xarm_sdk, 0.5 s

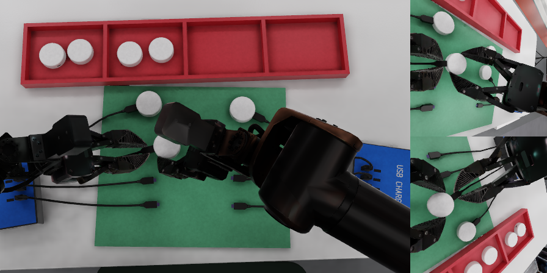R 455 68 48, 22 57 -79, 94 -35 0, 48. L 444 114 50, 19 -71 -67, -97 -26 0, 12. Camera 298 4 842, 21 -1 -98, 1 -100 1
right.set_servo_cartesian([455.4, 67.8, 48.0, 179.7, -37.5, 69.8])
right.set_gripper_position(435)
left.set_servo_cartesian([444.4, 114.1, 49.9, 179.7, -47.7, -74.8])
left.set_gripper_position(107)

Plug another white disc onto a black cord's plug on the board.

right.set_servo_cartesian([453.5, 72.5, 49.9, 180.1, -38.1, 70.1])
right.set_gripper_position(304)
left.set_servo_cartesian([442.8, 112.5, 51.9, 180.1, -48.3, -75.1])
left.set_gripper_position(282)
